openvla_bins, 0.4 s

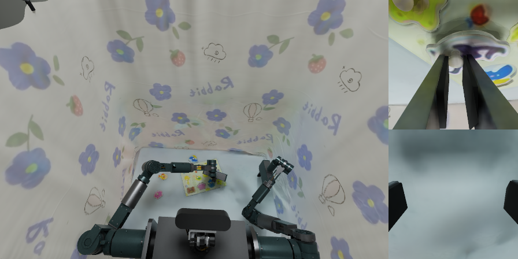R 448 351 1216, -6 64 76, -4 76 -65, 80. L 161 315 1283, 21 21 96, -93 -27 26, 10. Camera 1251, 0 -62 -79

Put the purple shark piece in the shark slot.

128 128 128 128 128 128 255 129 125 134 128 128 128 0
